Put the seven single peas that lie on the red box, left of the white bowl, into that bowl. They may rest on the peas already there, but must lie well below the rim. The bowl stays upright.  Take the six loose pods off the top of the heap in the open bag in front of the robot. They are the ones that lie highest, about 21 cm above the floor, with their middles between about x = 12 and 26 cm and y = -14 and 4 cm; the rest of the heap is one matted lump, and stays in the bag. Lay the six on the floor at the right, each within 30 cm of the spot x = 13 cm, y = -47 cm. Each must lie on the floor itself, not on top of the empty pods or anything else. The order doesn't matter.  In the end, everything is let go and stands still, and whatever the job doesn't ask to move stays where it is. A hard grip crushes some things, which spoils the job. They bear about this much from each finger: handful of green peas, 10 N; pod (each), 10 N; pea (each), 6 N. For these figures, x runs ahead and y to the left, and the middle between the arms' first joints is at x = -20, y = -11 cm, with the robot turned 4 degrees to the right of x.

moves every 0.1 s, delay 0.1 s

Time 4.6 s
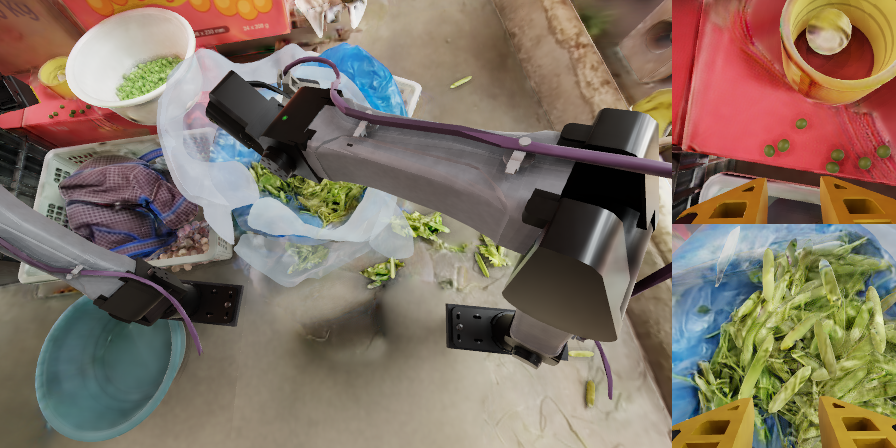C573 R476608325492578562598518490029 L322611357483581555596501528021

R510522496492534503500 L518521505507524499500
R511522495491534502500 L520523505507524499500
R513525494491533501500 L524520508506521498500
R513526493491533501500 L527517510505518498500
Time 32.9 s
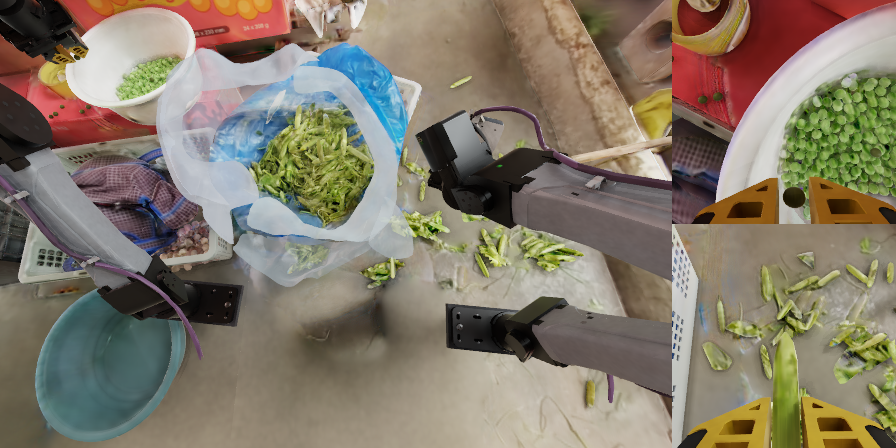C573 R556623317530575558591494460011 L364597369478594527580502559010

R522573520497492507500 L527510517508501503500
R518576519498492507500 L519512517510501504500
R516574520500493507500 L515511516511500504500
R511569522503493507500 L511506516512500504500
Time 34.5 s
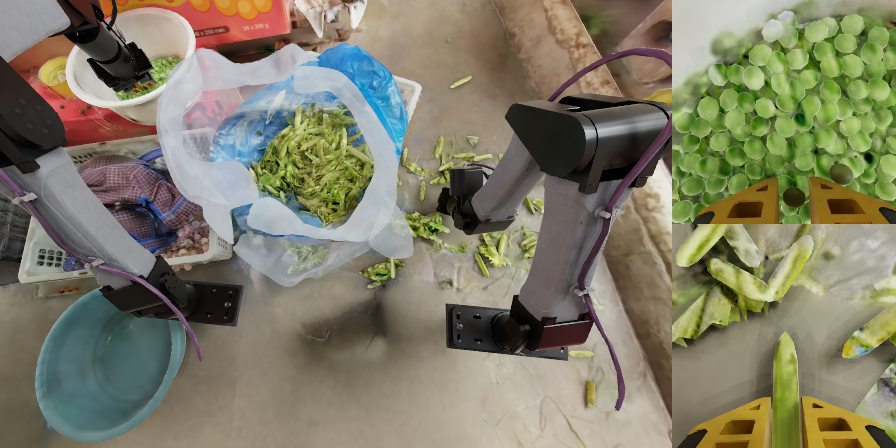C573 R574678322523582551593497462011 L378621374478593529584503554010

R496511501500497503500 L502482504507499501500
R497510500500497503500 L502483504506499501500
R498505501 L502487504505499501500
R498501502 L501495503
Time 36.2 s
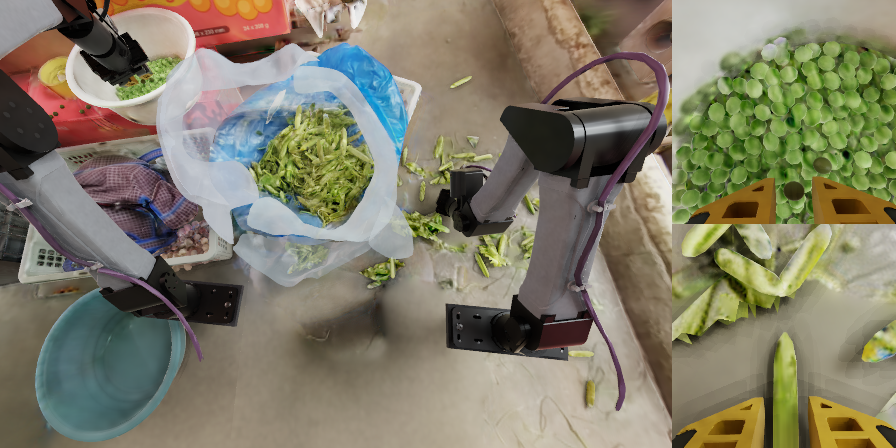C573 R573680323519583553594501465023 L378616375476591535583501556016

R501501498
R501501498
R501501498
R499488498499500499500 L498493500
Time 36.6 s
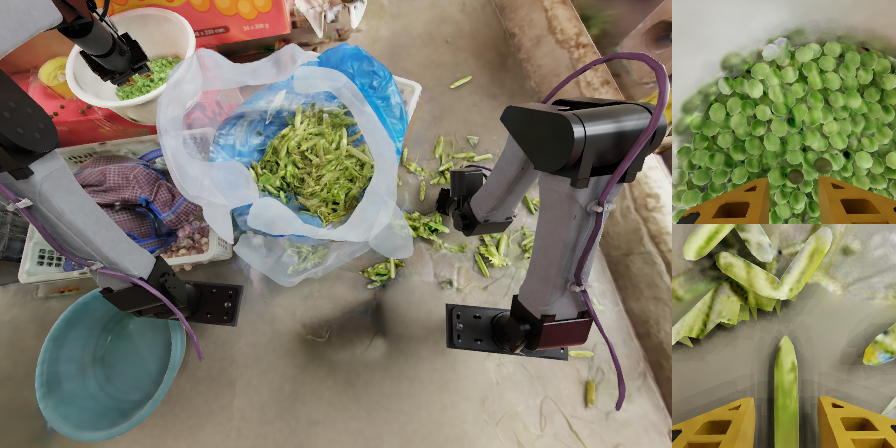C573 R573680324519583553594500465028 L378616375476591535583501556020

R497475498499499499500 L496486499
R491453500500497500500 L493473500501504500500
R486432505502496500500 L492465499501508500500
R475423508502493500500 L485457496502513500500
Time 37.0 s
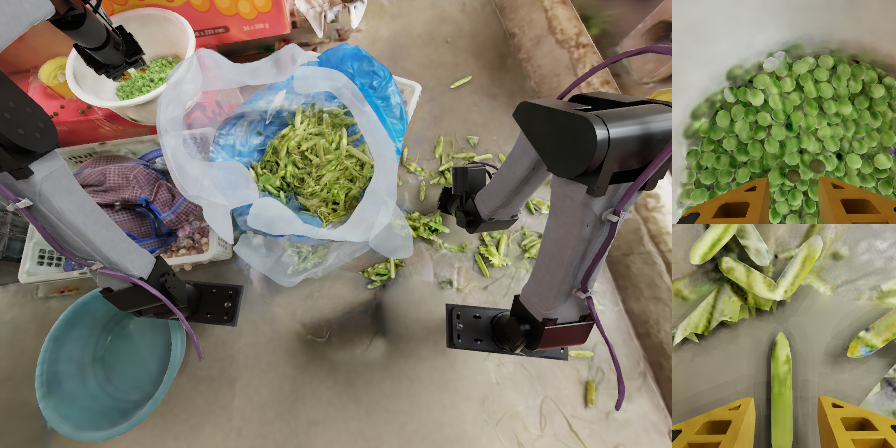C573 R573674323520583552594499466028 L377612376475590536583501555020

R469426503499492500500 L481449494503518499500
R465435495495491499500 L476448491505522498500
R463438495493492499500 L474450489506526498500
R462436497494492499500 L474458486506528498500
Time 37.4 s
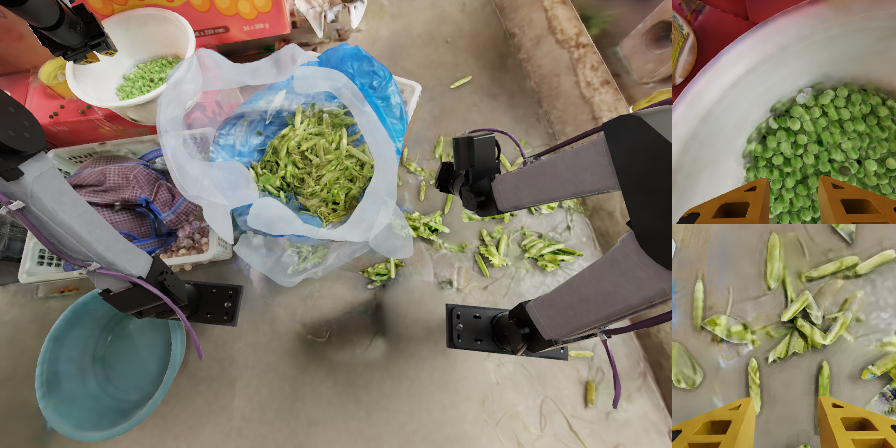C573 R560647329513580558597501477028 L366598375478588542590501544020

R462433496495492499500 L474464485507530499500
R462432493496492499500 L475474486507531499500
R462433491496492499500 L475482487508532498500
R454440490496492499500 L476494489508532498500
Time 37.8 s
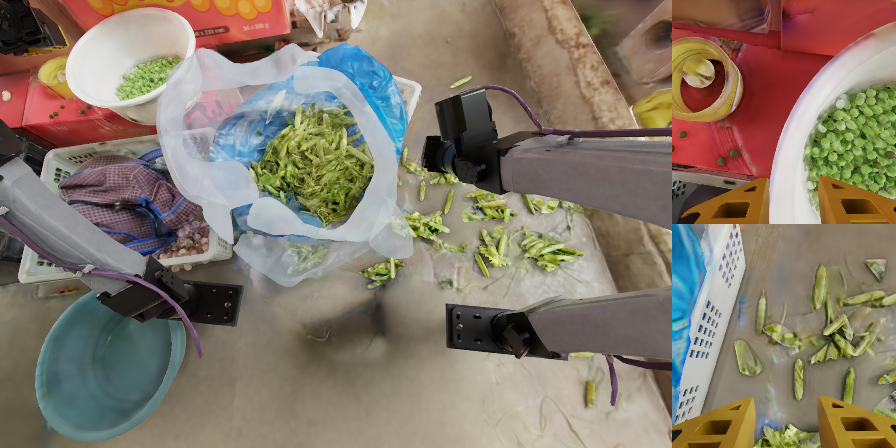C573 R548628332507581559599501487028 L354590370485585550596500528020

R448446490497491499500 L476509490507533497500
R439461490497491499500 L480530492505533496500
R434475491497492499500 L483541493505533495500
R431495493497494499500 L490546494507532496500
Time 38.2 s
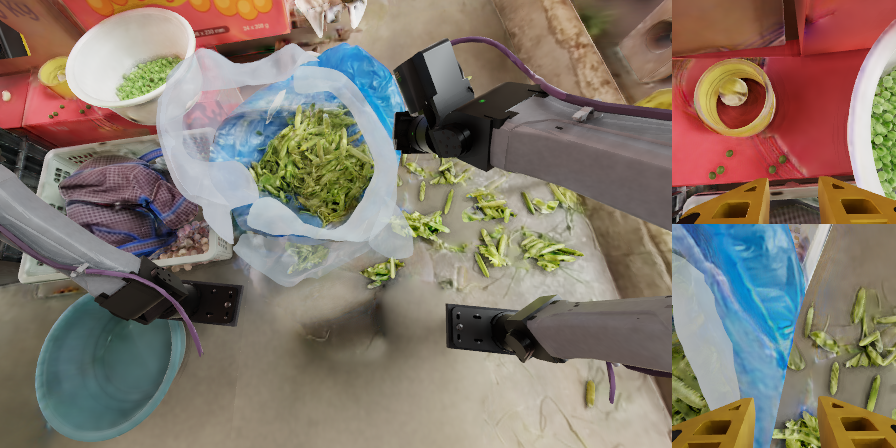C573 R527611332499580559600501501028 L341591366496582557600501505020

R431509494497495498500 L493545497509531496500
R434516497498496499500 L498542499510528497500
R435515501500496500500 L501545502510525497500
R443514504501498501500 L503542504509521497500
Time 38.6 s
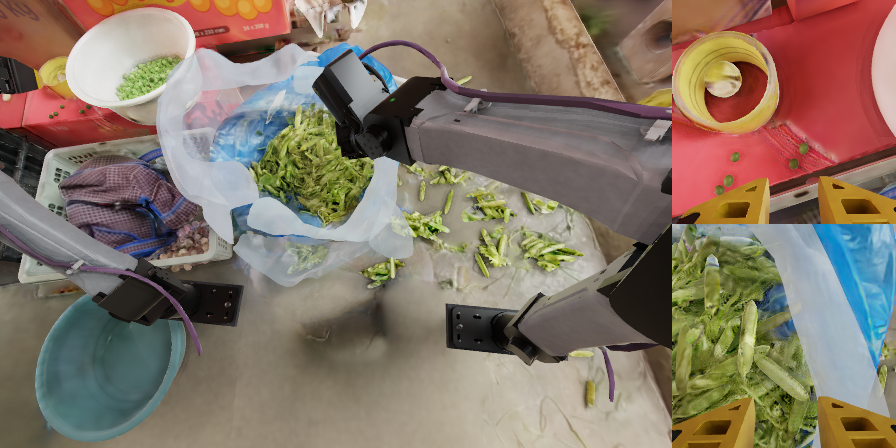C573 R501616331494583556599498513028 L335605362511581558598500481020

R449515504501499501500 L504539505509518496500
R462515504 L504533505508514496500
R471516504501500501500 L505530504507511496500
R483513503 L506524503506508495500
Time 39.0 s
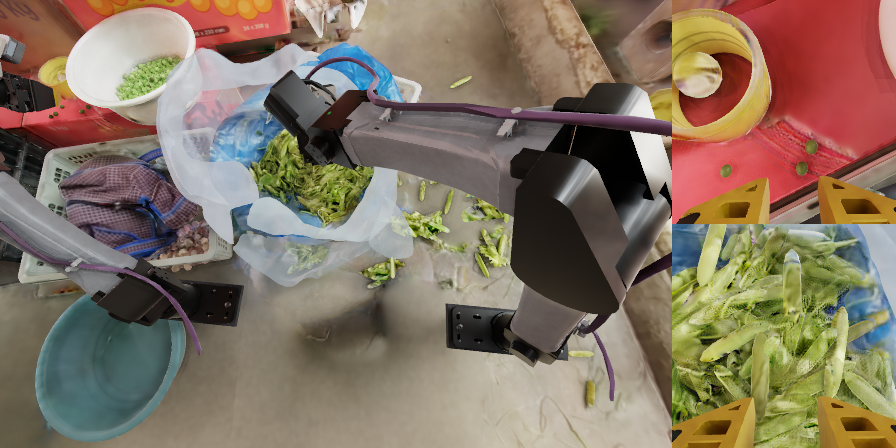C573 R486623332493583555599498516028 L334614362517579559595502470020

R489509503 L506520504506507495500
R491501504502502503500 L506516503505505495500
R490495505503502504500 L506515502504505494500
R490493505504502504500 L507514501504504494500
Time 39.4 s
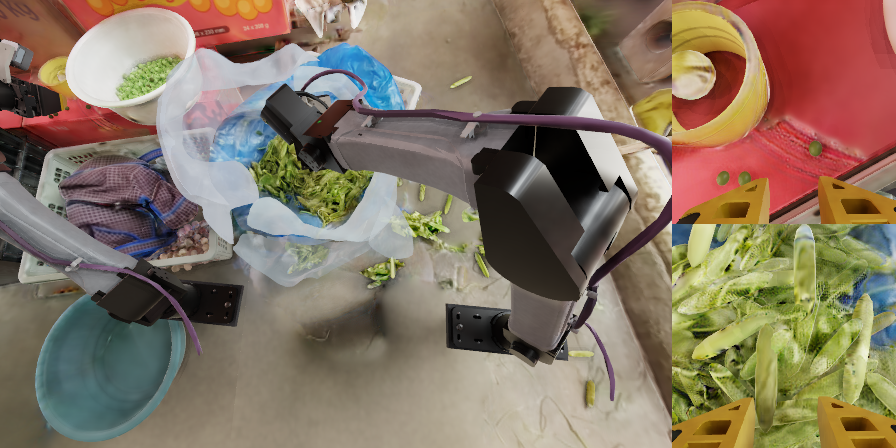C573 R486627332495584554599496516028 L334616363518578560595503468020

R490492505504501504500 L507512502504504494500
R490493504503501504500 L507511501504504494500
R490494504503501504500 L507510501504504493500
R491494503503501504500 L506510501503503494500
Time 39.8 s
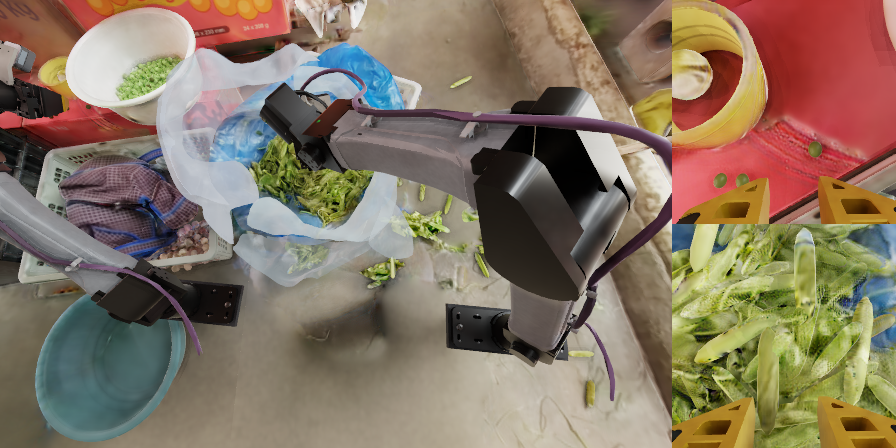C573 R486627332494584555599496516028 L334617363519578560594503467020

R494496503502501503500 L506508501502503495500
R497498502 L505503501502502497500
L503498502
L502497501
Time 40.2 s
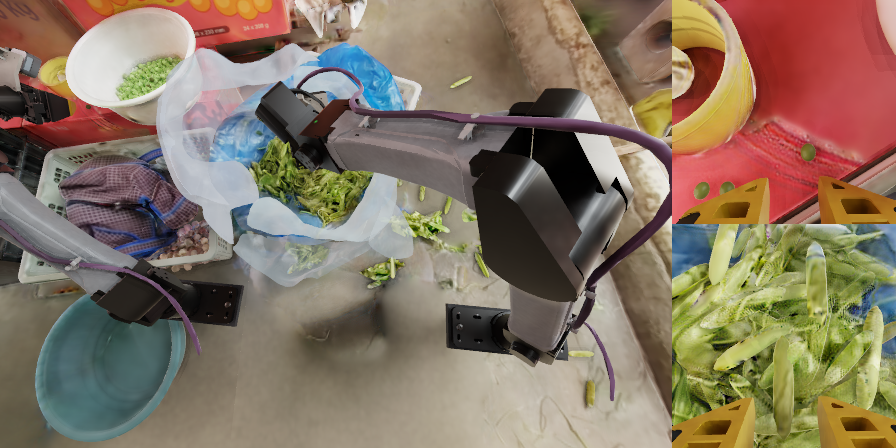C573 R484625333492582556599499515028 L336620363524576561594499465020

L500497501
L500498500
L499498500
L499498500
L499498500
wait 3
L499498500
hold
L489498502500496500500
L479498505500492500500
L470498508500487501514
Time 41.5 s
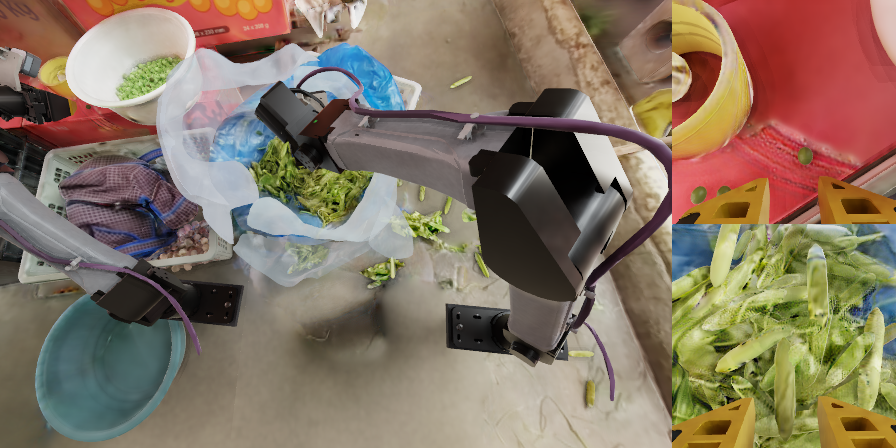C573 R483625333492582557599499515028 L335619363524575562593500465020

L465502508499482500514
L470506506497484499508
L473507506497488499500
L480506504498492500500
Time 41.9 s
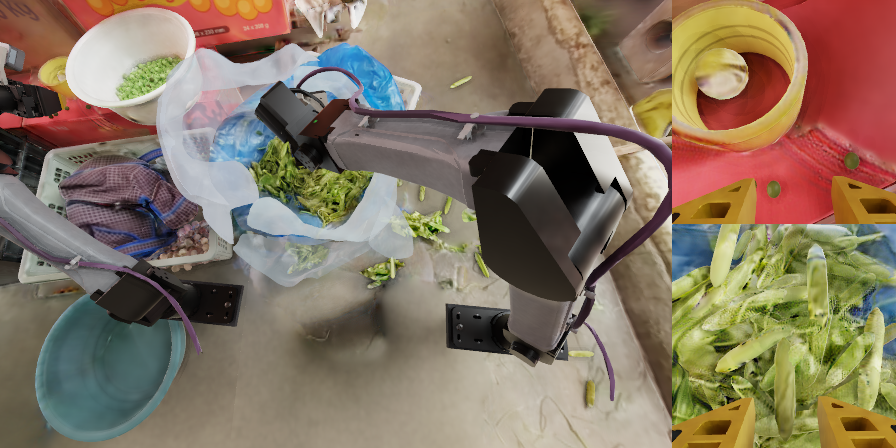C573 R483625333492582557599499515028 L328618366517574566597501475033

L489506499497494499500
L495507495496495498500
L496507496496495498500
L496507496496496498500
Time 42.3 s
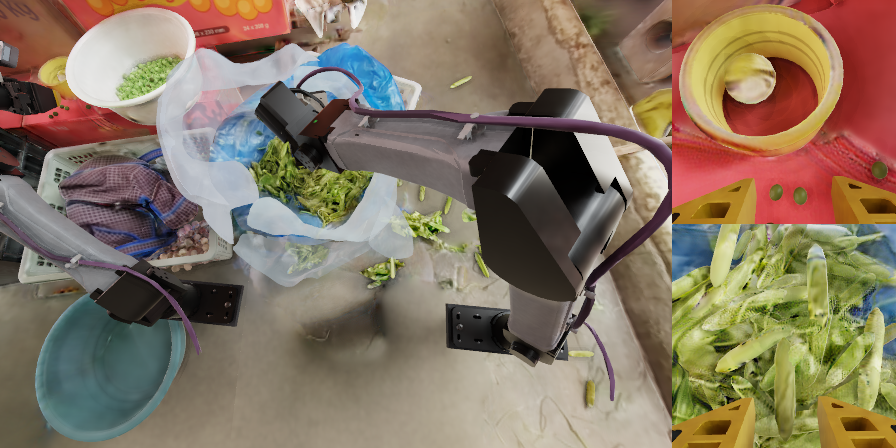C573 R483625333492582557599499515028 L325618367514573567597501477033

L496507496496496499500
L496507496496497499500
L497506497497497499500
L499504498
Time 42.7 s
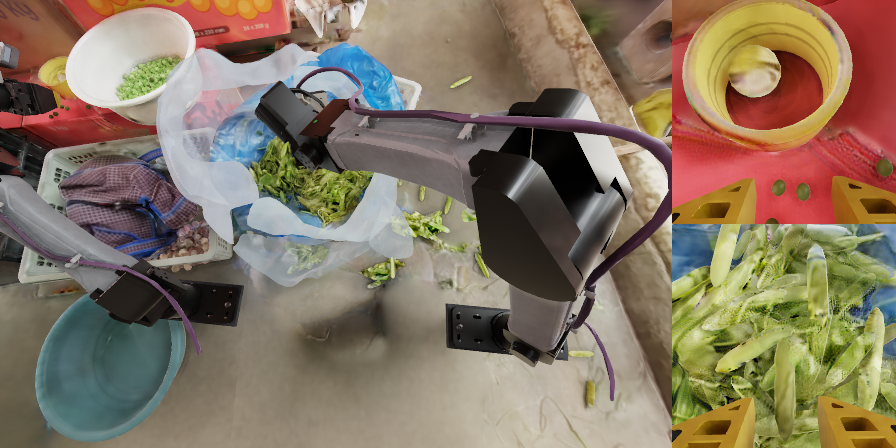C573 R483625333492582557599499515028 L324619367513574566598501480033

L500502498
hold
hold
R500506501 L501505500500502500500
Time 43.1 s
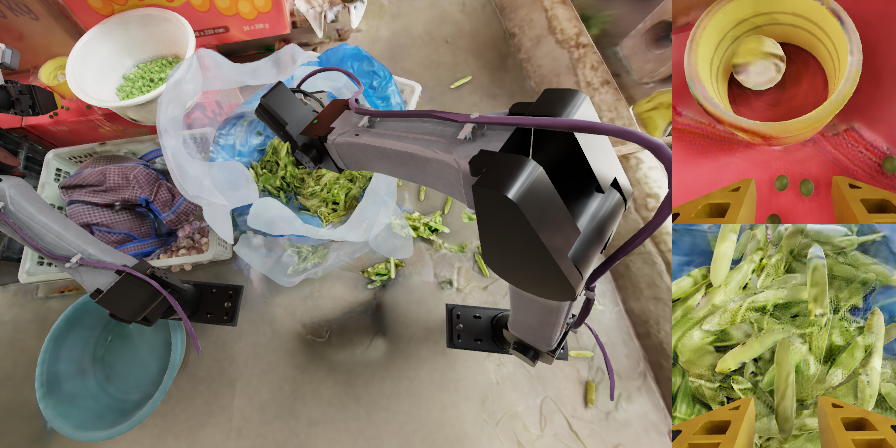C573 R483625333492582557599499515028 L324619366512575565598500482033

R500510503 L501509500500503500500
R500513504 L501512500500504500500
R499512504 L501512501501504500500
R498510504501501501500 L500508501501505501500
R499509505 L500505503502505502500
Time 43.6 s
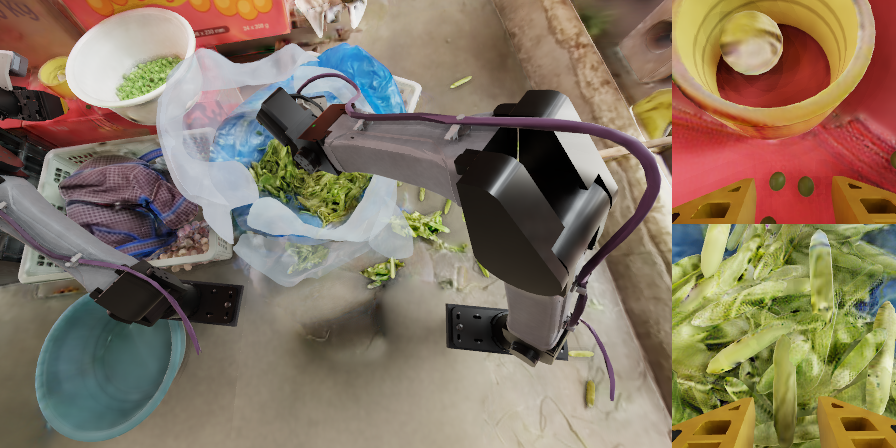C573 R483629333493583556599498515028 L324624366514576563598497482033

R499510505 L500504503503506502500
R500509505 L501504503503506502500
R500506505 L501502503503505502500
R501503505 L502498503503505502500
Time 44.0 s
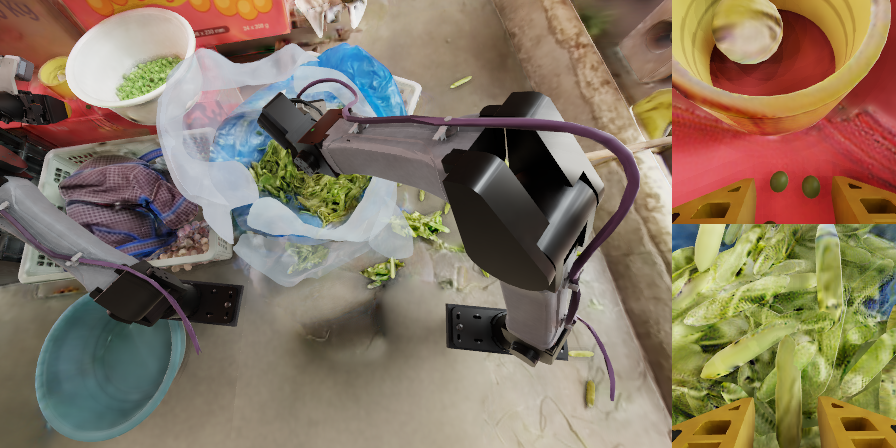C573 R483632334493583556599498515028 L323626365515577562598497480033

R501502504 L502497504503504501500
R502502504 L502497504503504501500
R502502503 L502497504503504501500
R502502503 L502497504503504501500
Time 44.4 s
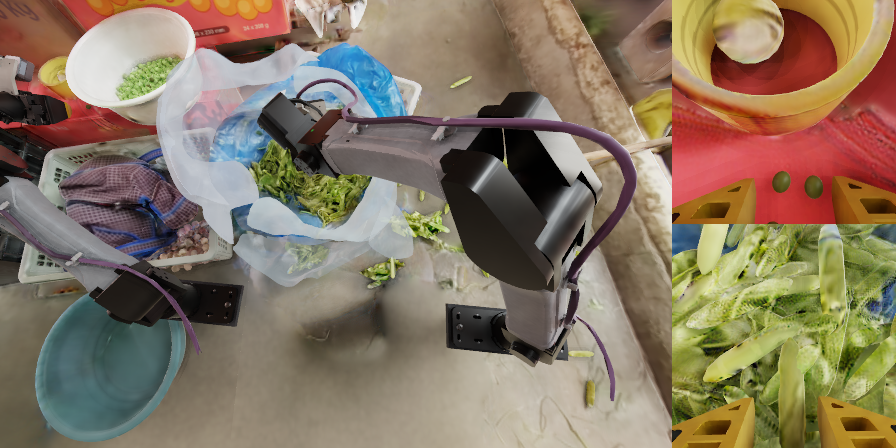C573 R482632334493583556599499515028 L323626366515577562598498479033

R503502503 L502497503503503501500
R504503502 L503497503503503500500
R504503501 L503498502
R503504499 L503499501
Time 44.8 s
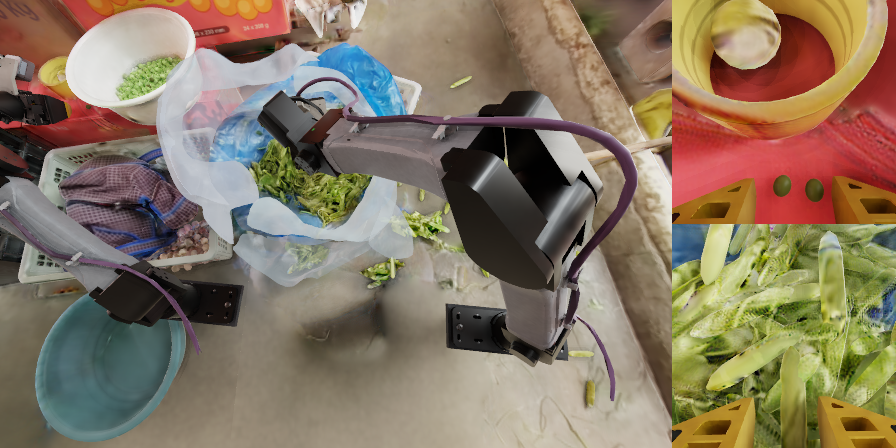C573 R482631335492582557599500514028 L323626366515576563597500477033

R503504498
R502504497
R502503497
R501502498
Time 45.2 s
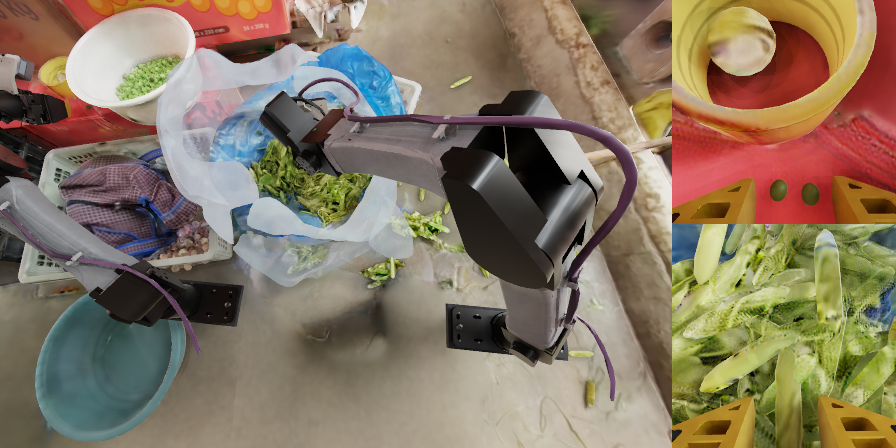C573 R483632335493582557599499514028 L324626366517575564597499476033

hold
hold
hold
hold
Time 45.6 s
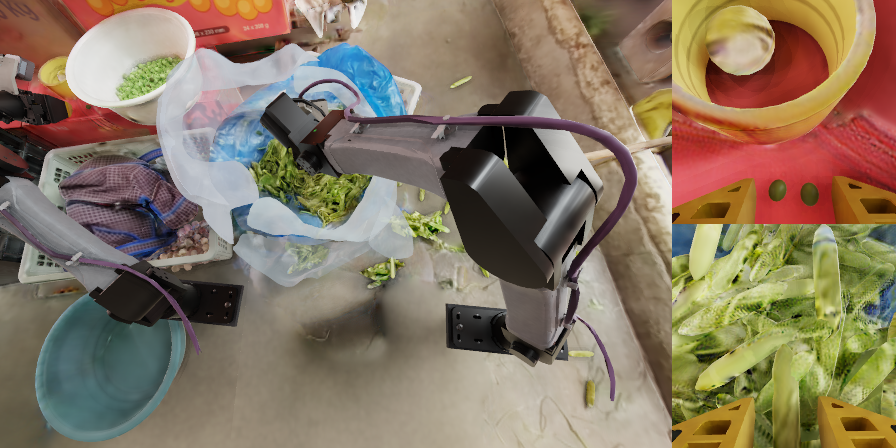C573 R483632335493582557599499514028 L324626366517575564597499476033

hold
L499498501
L499497501
R500499500500500500482 L499498501500499501482
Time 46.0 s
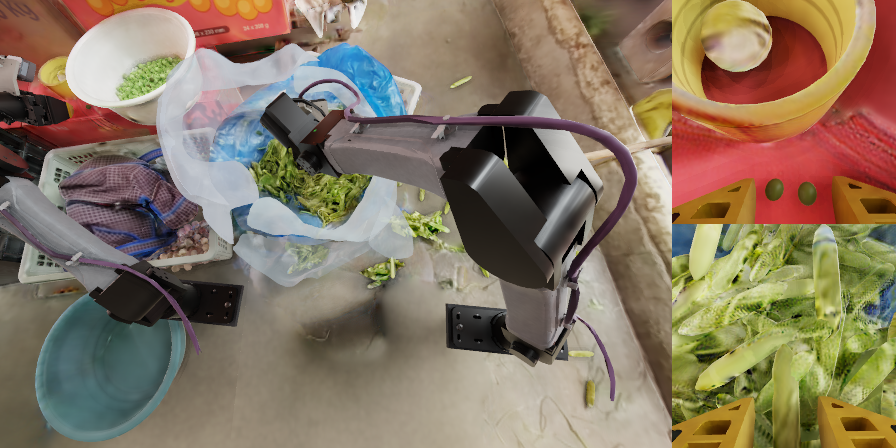C573 R483632335493582557599499514028 L324626366517575564597498476033

R500499500500500500482 L499498501500499501482
R500500500500500500490 L499498501500500501489
L499498500
L499497500
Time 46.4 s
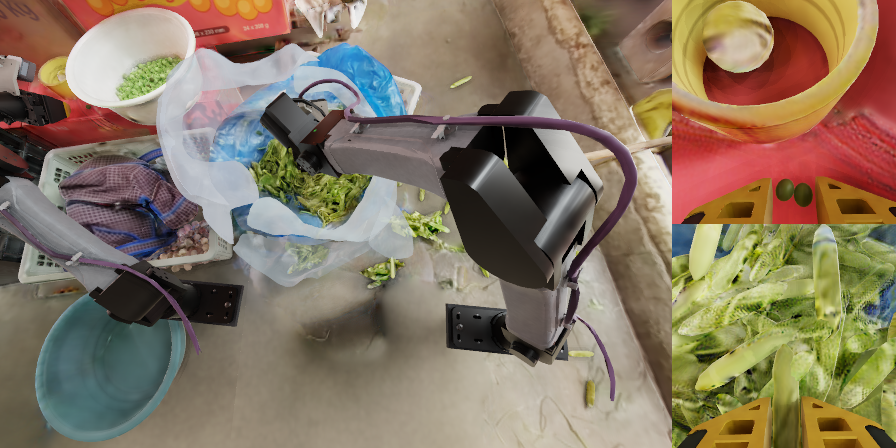C573 R483632335493582557599499514011 L324626366517575564597499476017

L499498500
R499486496 L501485498
R498472493 L503472495
R499472493 L503472496
R500472495 L501473497
R499472497 L500475499
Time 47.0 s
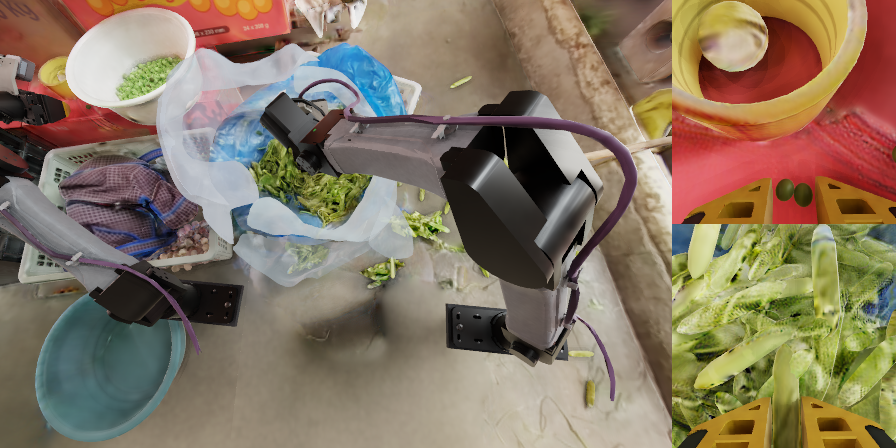C573 R483632334493582556599499514011 L325626366518576563597497476017

R498472497 L498474500502500503500
R498472497 L498475500502500503500
R498473497 L497475500503499504500
R498474498 L498479500502500503500
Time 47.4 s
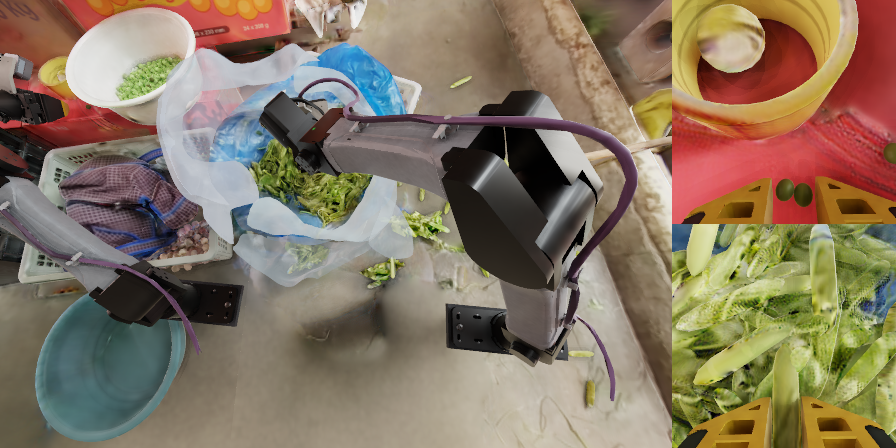C573 R484631334495583555599497513011 L325624365518576563597497476017

R497479500502500502500 L498485500
R496487502 L499496499
R497497501 L500505498
R499503499 L501507498
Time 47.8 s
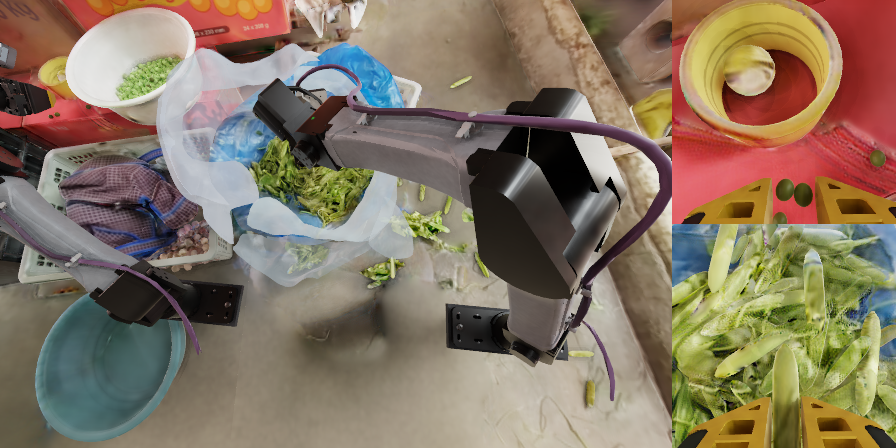C573 R483625334494582557599499513011 L325617366516575565597500476017

R499504500 L500507499
R499503500 L500507499
R499503500 L499507499
R499503500 L500507499
R499503500 L500507499
R499503500 L500507499
R499503500 L500507499
R499503500 L500507499
R499503500 L501507499
R499503500 L501506499
R499503500 L501506499
R500503500 L501506499
R500503500 L500505499
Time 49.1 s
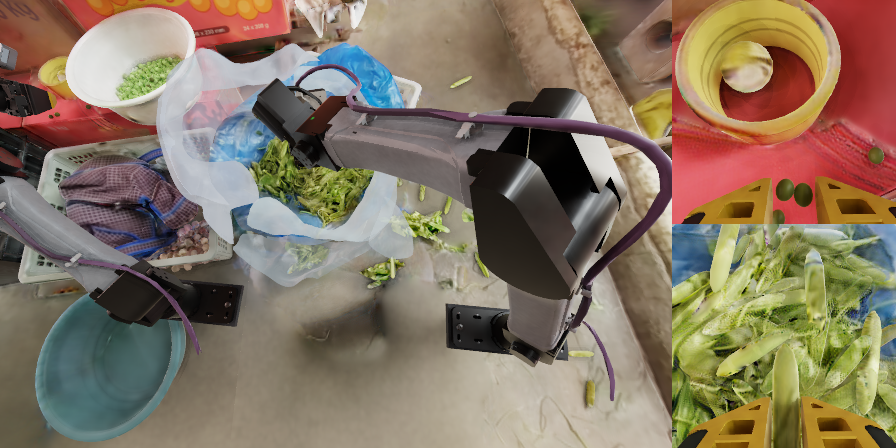C573 R483625333494582557599499513011 L325618366516575564597500476017

R500503500 L500505500
R500503500 L500505500
R500503500 L500504500
R500503500 L500503500
R500503500
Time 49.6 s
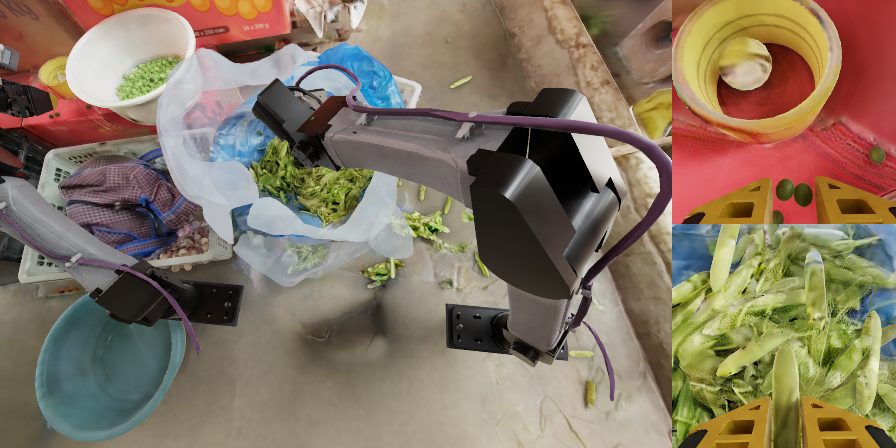C573 R483625333494582557599499513011 L325619365517575564597499476017

R500503500
R500503500
R500503500
R501503500
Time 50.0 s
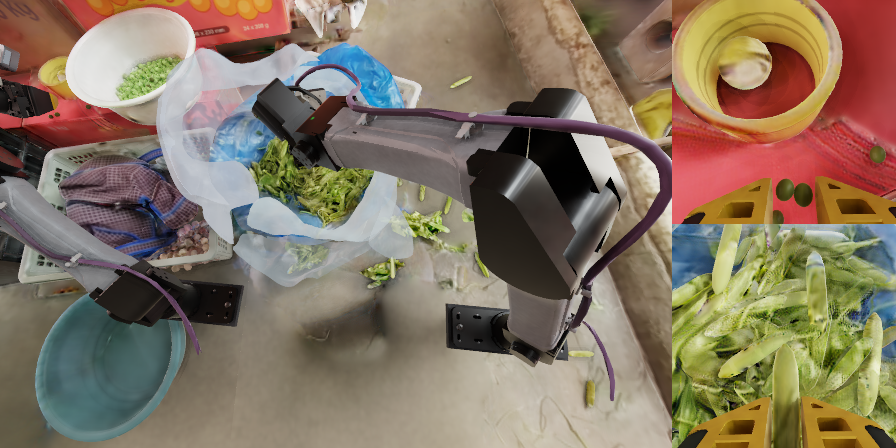C573 R483625334493582557599499513010 L325619365517575564597499476017

R507492499 L503493501
R513481498 L506485501
R532469496498501500500 L511473499499499500500
R549457493497501500500 L516461499499498501500
R570449494497502500500 L524446497499496502500
R581448498497502500500 L532431496499495503500
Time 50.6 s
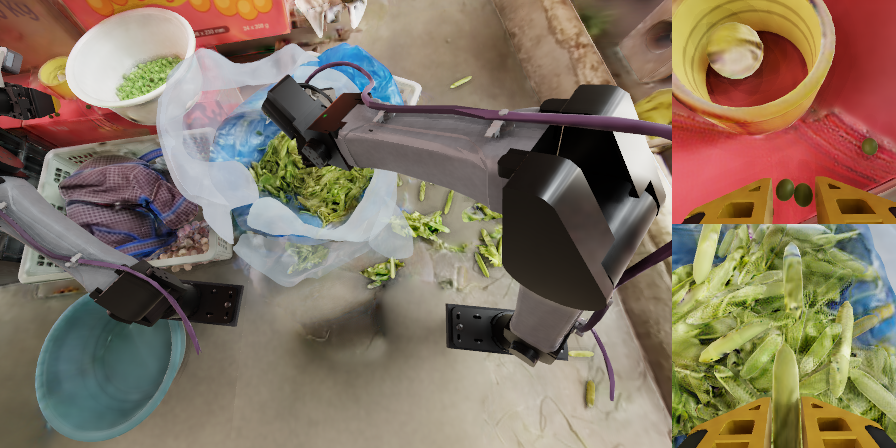C573 R490621332494583556599499512010 L326620363518577561597496477017

R586463496495502499500 L540418499499494505500
R586479492493500497500 L543415502500493506500
R584500489491499497500 L548426503498492504500
R581512487490498497500 L551439502496490503500
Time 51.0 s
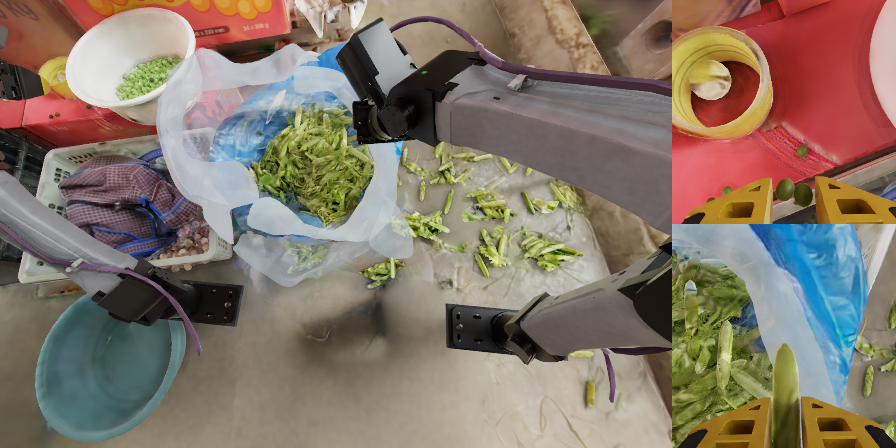C573 R516610334496584555600501505010 L337604363514580558598498480017

R572527487491498499500 L553453506495489502500
R561536490494497501500 L555462509495488502500
R547545493496497502500 L554471516495487502500
R538548497499497503500 L551477520496486503500
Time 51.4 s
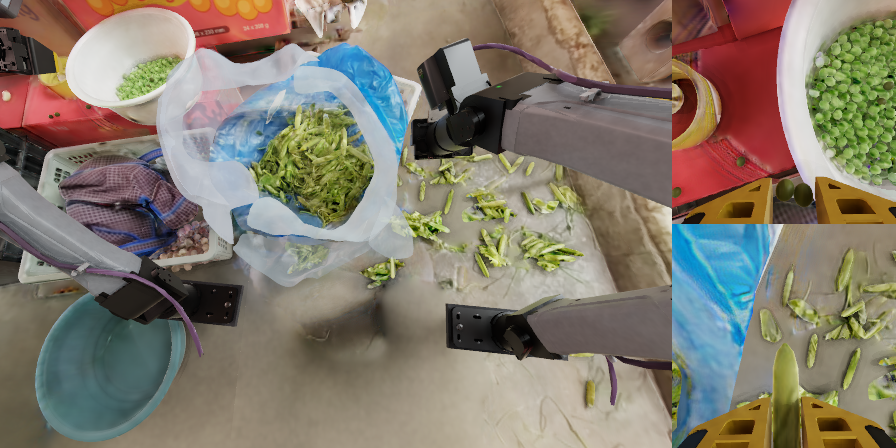C573 R542623328503590543600497501010 L355596366511585551599496485017

R530552502501497504500 L546487523497486504500
R527560504501498504500 L541494524498486504500
R524569503499498503500 L532499525501486505500
R521570503500499503500 L525502528504486506500
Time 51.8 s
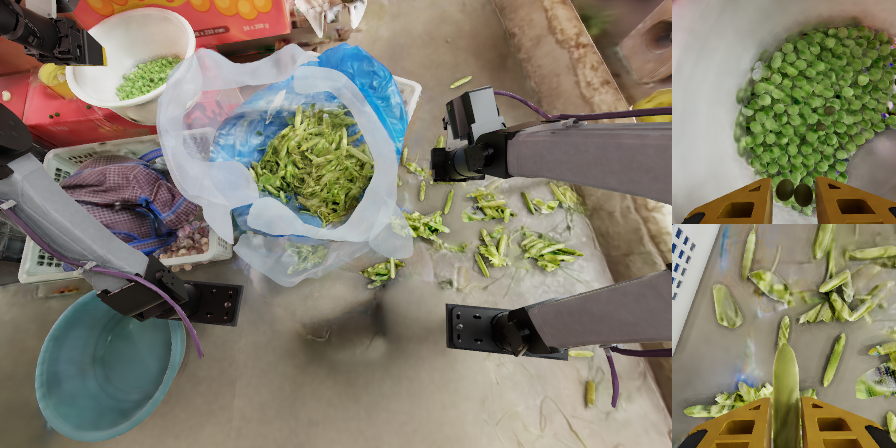C573 R555642325503593537600497499010 L372601371508591541600494493017

R515565506502499503500 L516510525504487506500
R512561508503499503500 L510512524505489505500
R507552511504498503500 L504513522506491505500
R505545511505499503500 L501517520506492504500
